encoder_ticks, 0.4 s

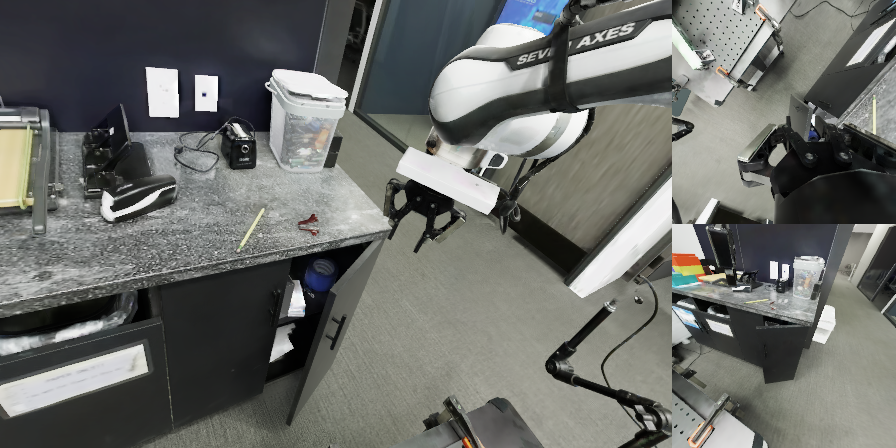R joints -2 4 -2 -119 5 123 39, 559 -14 210, -1 8 -100, 71 70 5, 48. Camera 194 363 572, 69 -43 -59, -36 -90 23
2030,2098,2031,693,2108,3451,2491,48

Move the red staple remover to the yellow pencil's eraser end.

2095,2288,2015,848,2080,3597,2910,47
